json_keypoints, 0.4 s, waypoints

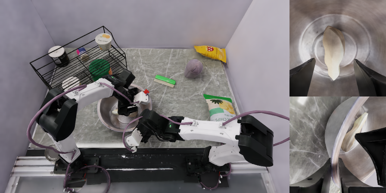R 168 12 101, 23 61 -76, 59 53 61, 15. L 272 72 74, -2 -41 -91, -100 1 2, 74. Camera -123 8 861, 51 -2 -86, -1 -100 2
{"right": {"points": [140.2, -60.9, 192.3, 158.0, 2.8, 90.7, 178.4, 21.3, 111.8]}, "left": {"points": [273.9, 120.8, 183.4, 224.9, 72.3, 74.6, 318.4, 71.4, 73.1]}}

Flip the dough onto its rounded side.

{"right": {"points": [140.2, -61.0, 192.2, 160.2, 5.0, 93.1, 175.9, 19.3, 109.4]}, "left": {"points": [276.7, 123.2, 154.1, 229.0, 71.5, 46.3, 321.8, 68.8, 46.5]}}
